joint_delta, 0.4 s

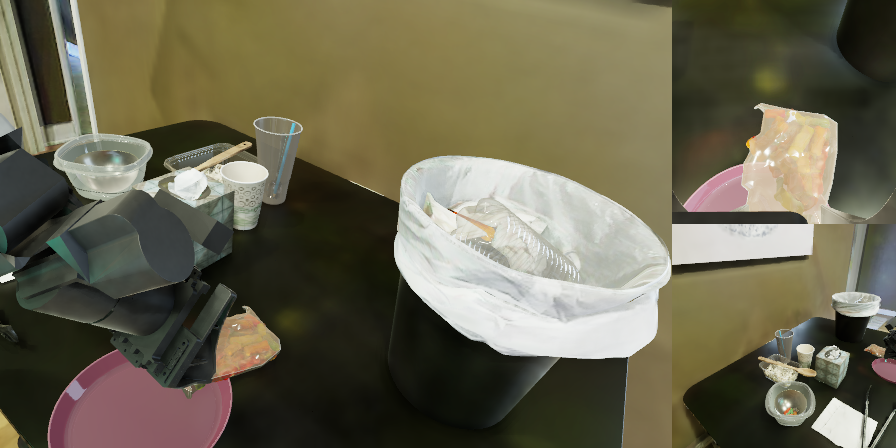R joints -55 91 34 0 -30 -47, 227 -219 82, 68 -9 -72, -1 -99 11, 57. Camera 55 -490 474, 71 46 -53, 62 -77 15

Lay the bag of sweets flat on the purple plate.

R380383365478458417483
